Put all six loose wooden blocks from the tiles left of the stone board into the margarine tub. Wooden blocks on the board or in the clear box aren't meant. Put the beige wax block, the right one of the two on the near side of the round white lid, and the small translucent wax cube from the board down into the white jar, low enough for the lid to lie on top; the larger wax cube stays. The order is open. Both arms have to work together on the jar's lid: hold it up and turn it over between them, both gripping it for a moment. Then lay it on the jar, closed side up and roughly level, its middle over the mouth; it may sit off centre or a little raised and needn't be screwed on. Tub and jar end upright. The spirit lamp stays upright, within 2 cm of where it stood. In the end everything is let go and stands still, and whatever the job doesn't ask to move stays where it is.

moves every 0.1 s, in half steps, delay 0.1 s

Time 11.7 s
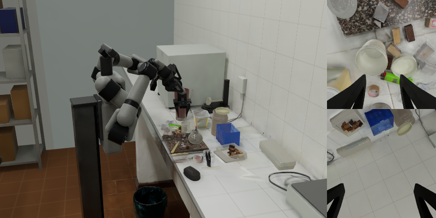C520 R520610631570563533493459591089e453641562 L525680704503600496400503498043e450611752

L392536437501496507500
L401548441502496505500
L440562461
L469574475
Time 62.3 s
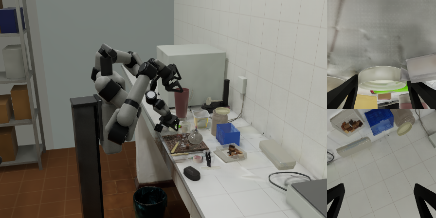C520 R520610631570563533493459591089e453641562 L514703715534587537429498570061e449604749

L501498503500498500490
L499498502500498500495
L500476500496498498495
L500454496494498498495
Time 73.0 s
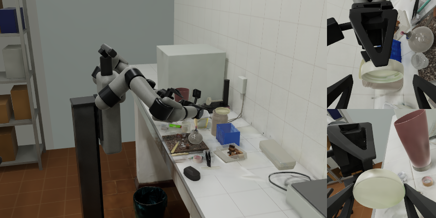C520 R526659697458511590584542534061e497622583 L519656700572527436456589489078e414606762

R513504494476476464500 L416478585532500506500e396418475
R521504502471468454500 L411486591536500508500
R519506516469466449500 L410490593535498510500
R514506525469464449500 L411486587535498510500
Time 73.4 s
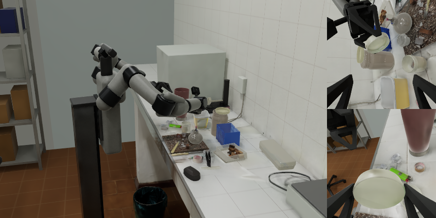C520 R528662696451538578587527542061e500618587 L505653714570541442452588504078e399593758

R507510526468464450500 L418490579533498509500
R505516524466464452500 L428492572529500508500
R504520523466466452500 L443494557524500505500
R506518522466466450500 L453496548519500506500
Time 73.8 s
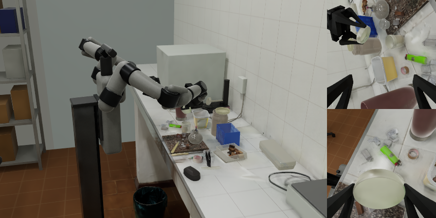C520 R531665700455571553581508558061e505613598 L490650728568555451448583521078e385584748

R503520520465464449500 L473500530511498505500
R504522517464466451500 L490504515506498502500
R502522516464466451500 L498504506
R506522513466466450500 L497504503
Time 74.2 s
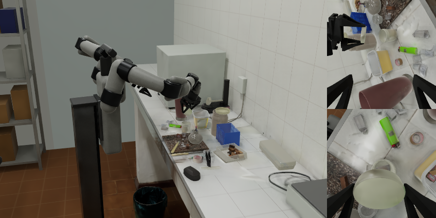C520 R532671704475594524566498575061e507607610 L486650732567559454446581525078e381582745

R505522509466468452500 L497504503
R504522506467470454500 L498504504
R503526503476476464500 L498502504
R501530503482484475500
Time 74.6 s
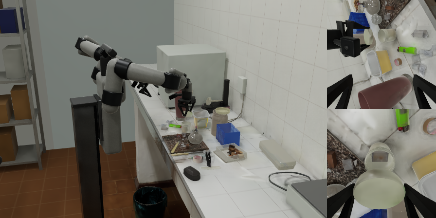C520 R533676706505600500546498589061e507602620 L485650732567559454446580526078e381582745

R503534499490494487500
R506534496
R503520499
R502514496
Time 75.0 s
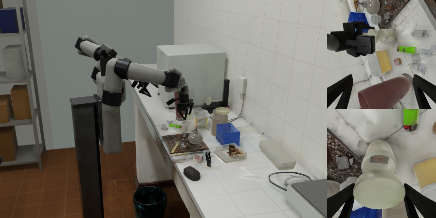C520 R533681706514599494541500591061e507602624 L485650732567559455446580526078e381582745

R501506498
hold
hold
R503502497
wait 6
R497502503
R493504506
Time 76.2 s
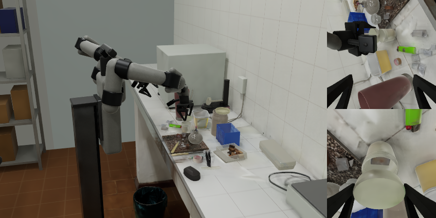C520 R533683705514599494542500591061e507603625 L485650732567559455446580526078e380582745

R493514508
R495522507
R497524501
R497518501
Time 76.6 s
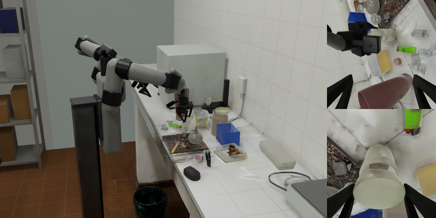C520 R533686706514599494542500591061e507604626 L485650732567559455446580526078e380582745

R497512503
R498508504
R497506501
R500506500
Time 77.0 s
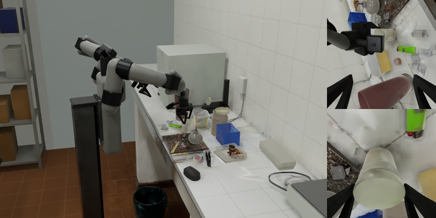C520 R532688706514599494542500591061e507606626 L485650732567559455446580526078e380582745

R498504499
R498504499
R498504499
R498504499
R498504499
R498504499
R498504499
R498504499
hold
R498504499
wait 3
R498504499500500500515
R498504499500500500515
R498502499499500502511
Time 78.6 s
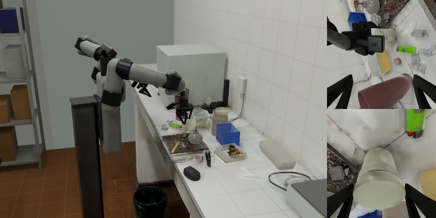C520 R532689706514599494542500591068e507606626 L485650732567559455446580526078e380582745

R502492505
R501468503
R500444504
R499416491
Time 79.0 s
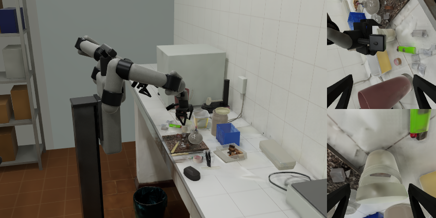C520 R532688706513599493542500591074e507605626 L485650732567559455446580526078e380582745

R497404475
R495420464
R496434466
R496464477
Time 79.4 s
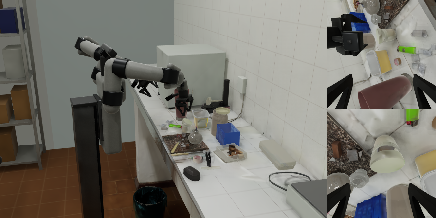C520 R531671701514599494542499591074e505596620 L485650732567559455446580526078e380582745

R497486490
R498494499
R496496500
R496496498
R496496498
R497496501
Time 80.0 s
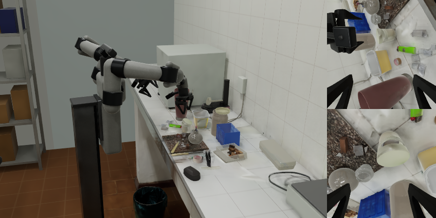C520 R531670700514599494543500591074e504594618 L485650732567559455446580526078e380582745

R500496500
hold
hold
hold
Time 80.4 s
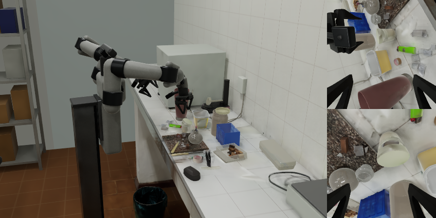C520 R531669700514599494542500591074e504594618 L485650732567559455446580526078e380582745

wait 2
R505506504503500508500
R509512506504500517500
R517522505505502524500
R517534505505502530500
R516534509507502531500
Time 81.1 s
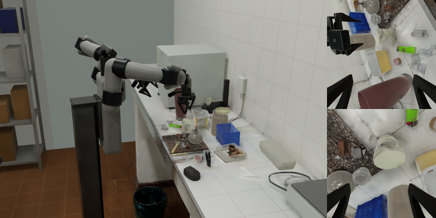C520 R534670701503600497541501591074e505598618 L485650732567559455446580526078e380582745

R513532510507502531500
R511532511506500533500
R513532512506500533500e510534528
R502540512505500524500e507526526
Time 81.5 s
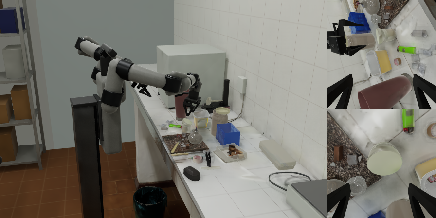C520 R538675703481598503541505591074e508605620 L485650732567559455446580526078e380582745

R493544512504500517500
R482544512503498510500
R481542510
R490524504
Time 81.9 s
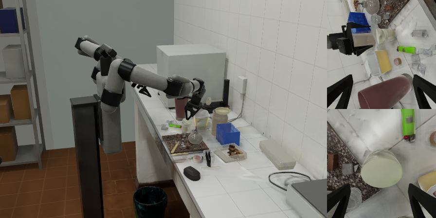C520 R536681704471596504540508591074e509610623 L485650732567559455446580526078e380582745

R495514502e500496506
R499508502e498494506
R499506502
R500502504
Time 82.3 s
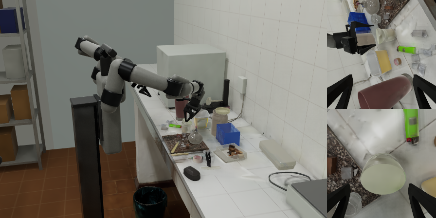C520 R535684704471596504540509591074e509610624 L485650732567559455446580526078e380582745

R500504504
R498504504
R500504500
hold
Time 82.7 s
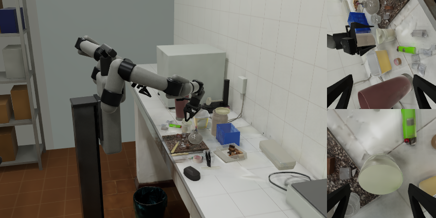C520 R535684705471596505540508591074e509610624 L485650732567559455446580526078e380582745

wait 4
R497506503
R491510505
R487518506
R488526504
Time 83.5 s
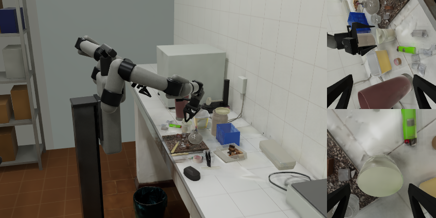C520 R535685705471596505540507591074e509610624 L485650732567559455446580526078e380582745

R490522503499500502495
R493514501499500502495
R497504503500500500490
R500500500500500500490e498492506
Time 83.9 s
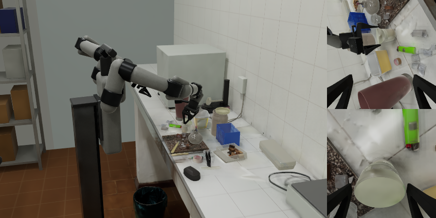C520 R533688706470595505540508591068e509612625 L485650732567559455446580526078e380582745

R500500500500500500490e498492506
R500500500500500500490
R499500502500500500495
R499498502500500500490
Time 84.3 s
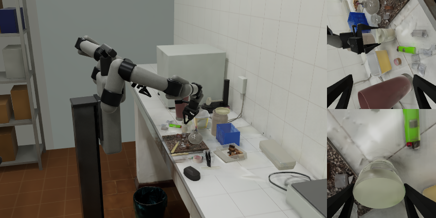C520 R534688705471596505541508591061e509611625 L485650732567559455446580526078e380582745

R507482499500500500495
R514466497500500500495
R517460496497500490495
R521458496497500481505
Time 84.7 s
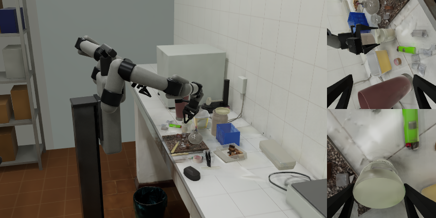C520 R534686706471596505540508591061e509610625 L485650732567559455446580526078e380582745

R508464497493500474500
R499476497491502468500
R491480501490500466500
R490480503491500464500
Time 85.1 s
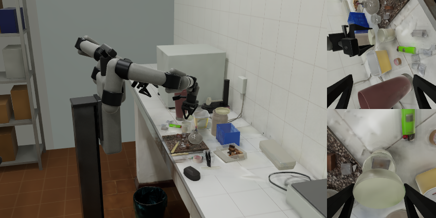C520 R534680706488599500541505591061e507602625 L485650732567559455446580526078e380582745

R490492504491500464500
R488502504491500464500
R491516505495500476500
R498524506498498488500
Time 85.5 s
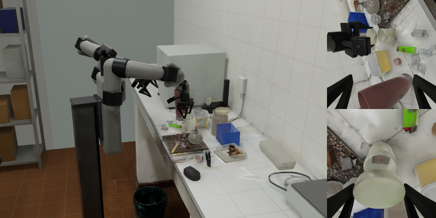C520 R531680706512599493542501591061e505596627 L485650732567559455446580526078e380582745

R506516500
R507508494
R506502496
R506502496
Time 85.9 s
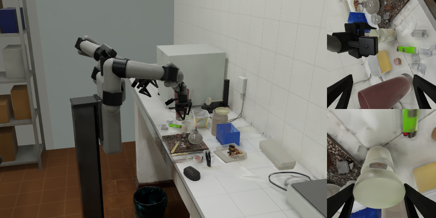C520 R531682707514599494541500591061e505597629 L485650732567559455446580526078e380582745

R506502496
R506502496
R505502498
R503500497
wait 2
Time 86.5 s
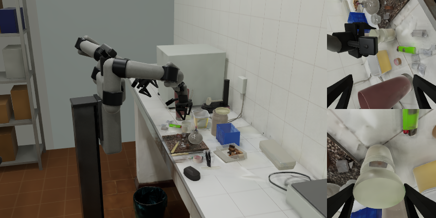C520 R532682707514599493541500591061e505597629 L485650732567559455446580526078e380582745

hold
R503510497
R505520493
R502526494
R499526497
R499516502
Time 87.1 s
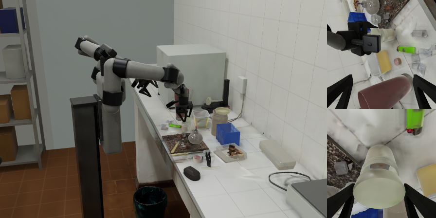C520 R533686705514599493542500591061e505598628 L485650732567559455446580526078e380582745

R497510503
R496504505
R497502503
R497502503
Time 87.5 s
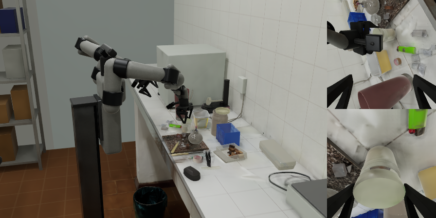C520 R533687705514599493542500591061e505599629 L485650732567559455446580526078e380582745

R497502503
hold
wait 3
R502504501
R502506501
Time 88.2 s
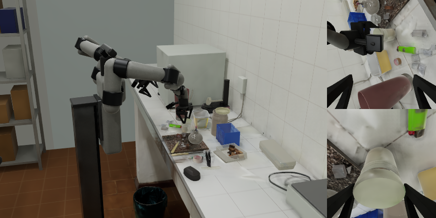C520 R532687706514599493542500591061e505599629 L485650732567559455446580526078e380582745

R499506502
R499506502
R499506502
R498506499
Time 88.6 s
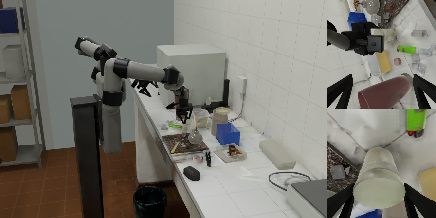C520 R533688706515599493542500591061e506600629 L485650732567559455446580526078e380582745

R498506499
R498506499
R499506497
R497506497
R498504499
R499504497
R496504498
R497504497
R499504497
R499504497
R498504499
R498504499
R499504497
R499500497
R499496497
R496496498
R494496500
R496498500
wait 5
R498490499
R498482499
R498482499
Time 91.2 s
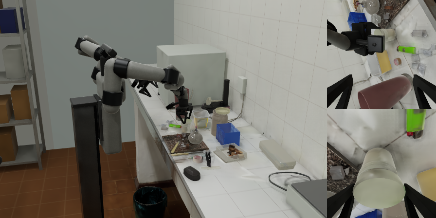C520 R532688706515599494541500591061e506600629 L485650732567559455446580526078e380582745

R498484499
R500494500
R500504500
R503508499
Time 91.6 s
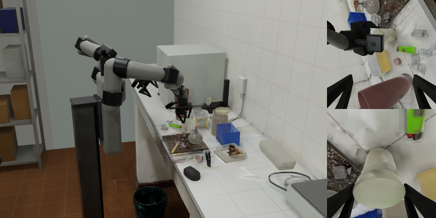C520 R531687706515599494541500591061e505599629 L485650732567559455446580526078e380582745

R504510500
R502508501
R503504503
R502504501
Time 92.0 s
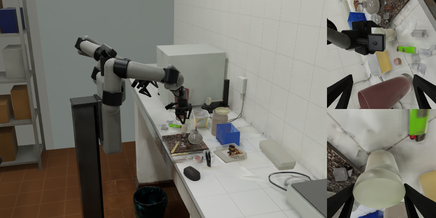C520 R531688706514599493541500591061e505600629 L485650732567559455446580526078e380582745

R502504501
R502504501
R502504501
R502504501
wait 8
R502502501
R504500500
R506500500
R506500500
R506500500
R504500500
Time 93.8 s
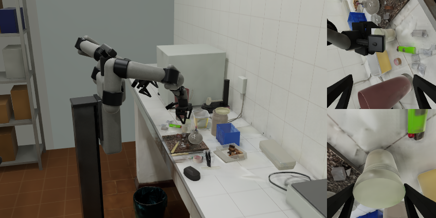C520 R532688706515599493542500591061e505600629 L485650732567559455446580526078e380582745

R504500500
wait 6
R502500501
R504500502
R504500502
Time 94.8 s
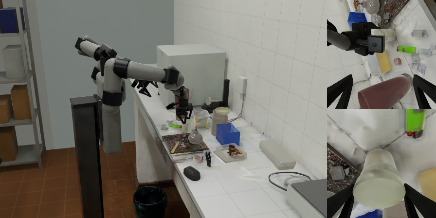C520 R533688706515599494542500591061e506600630 L485650732567559455446580526078e380582745

hold
hold
hold
hold
R500500500500500500515
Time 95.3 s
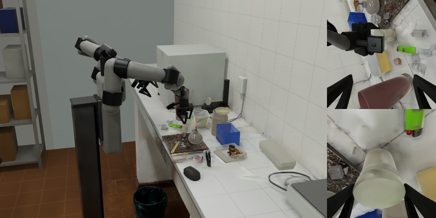C520 R533688706515599494542500591061e506600630 L485650732567559455446580526078e380582745

R500500500500500500515
R500500500500500500511
R501496503
R501470503
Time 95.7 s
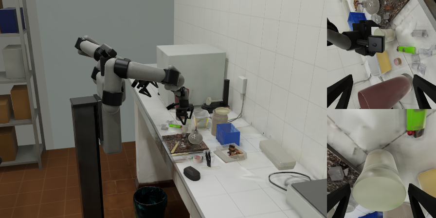C520 R533689706514599493543500590074e506600629 L485650732567559455446580526078e380582745

R501446503
R498418488
R496404477
R496418466
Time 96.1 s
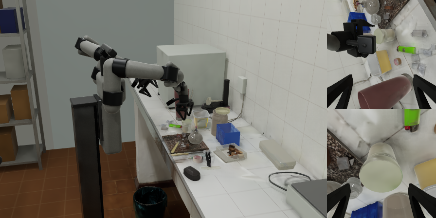C520 R532679705514599493541500591074e504595627 L485650732567559455446580526078e380582745

R496436466
R495466481
R496484494
R497492501
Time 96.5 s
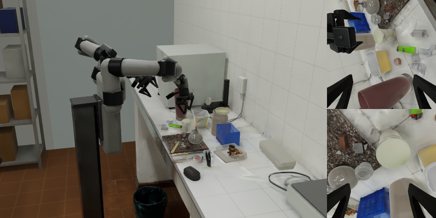C520 R532669700515599493542500591074e501588621 L485650732567559455446580526078e380582745

R496494500
R495494502
R495494502
R497496503
R499498502
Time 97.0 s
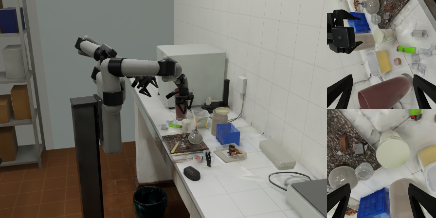C520 R532669700515599493542500591074e501588621 L485650732567559455446580526078e380582745

hold
hold
hold
hold
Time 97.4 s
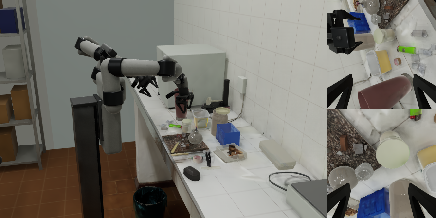C520 R532669700515599493542500591074e501588621 L485650732567559455446580526078e380582745

hold
hold
hold
hold
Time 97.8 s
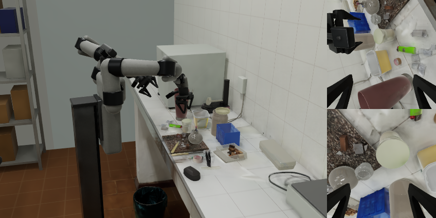C520 R532669700515599493542500591074e501588621 L485650732567559455446580526078e380582745

hold
hold
hold
hold
